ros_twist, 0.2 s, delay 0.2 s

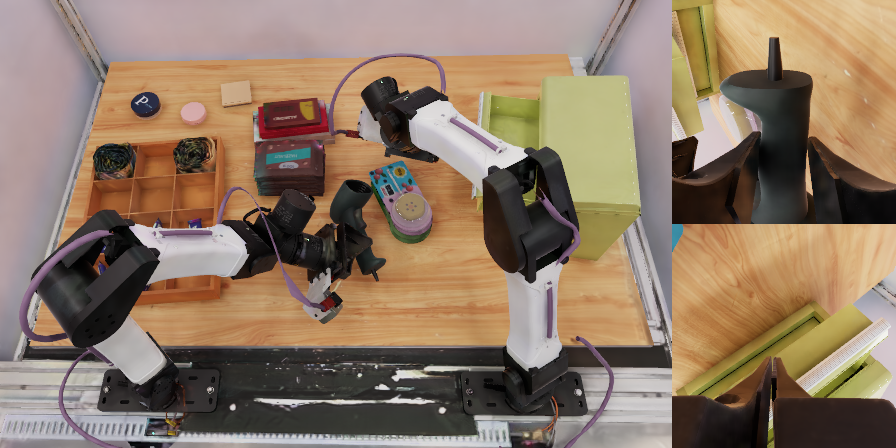R 428 -189 123, 50 -32 -80, 78 -22 58, 2. L 237 -36 75, 2 -81 -58, -11 58 -81, 35. Camera -187 -27 936, 48 3 -88, 1 -100 -3

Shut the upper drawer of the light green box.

right_twist: {linear: {x: 0.068, y: -0.030, z: -0.005}, angular: {x: -0.20, y: -0.46, z: -0.50}}
right_gripper: {position: 0.002}
left_twist: {linear: {x: 0.000, y: 0.000, z: 0.000}, angular: {x: 0.00, y: 0.00, z: 0.00}}
left_gripper: {position: 0.000}
